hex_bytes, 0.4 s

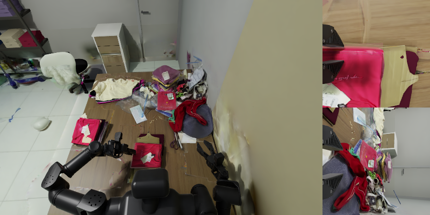R 253 964 474, -31 24 92, 95 2 31, 45. L -249 1119 475, 36 92 17, 93 -35 -6, 25. Camera 1187, -2 77 64, 100 3 0

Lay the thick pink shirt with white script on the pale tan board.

80080080080080080097983A8587038048007FAC28
